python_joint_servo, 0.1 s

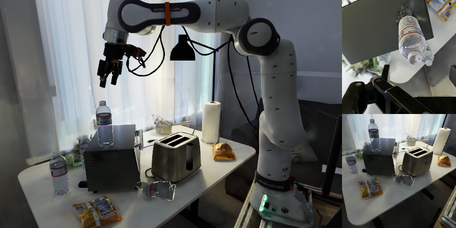R joints 21 7 3 -84 -3 107 5, 614 260 468, 26 10 -96, -36 93 0, 83. Camera -53 797 567, 53 -80 -26, -83 -55 0
arm.servo_j([0.369, 0.129, 0.050, -1.471, -0.052, 1.865, 0.080])
arm.gripper.move(0.083)

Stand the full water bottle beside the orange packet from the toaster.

arm.servo_j([0.375, 0.178, 0.051, -1.419, -0.055, 1.842, 0.094])
